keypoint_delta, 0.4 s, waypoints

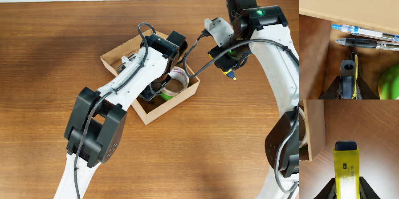R 207 750 399, -10 98 15, 83 0 56, 23. L -2 856 350, -19 98 1, 68 12 72, 15. Camera 916, 1 93 36, 100 -1 0

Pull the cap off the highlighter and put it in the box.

R500502499519500512481500485 L495513505482497485503499507
